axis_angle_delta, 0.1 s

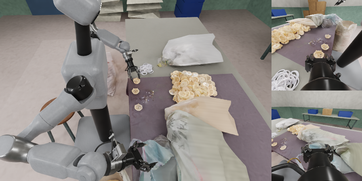R 306 -444 254, 76 33 -56, 40 -92 2, 88. L 285 253 38, 30 -72 -63, -92 -38 -1, 59. Camera 216 -725 991, 4 67 -74, 100 -6 0

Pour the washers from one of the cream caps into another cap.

left position: 0.1 -0.5 0.8; rotation: 0.58 0.02 -0.82 10.3; gripper: 4.9
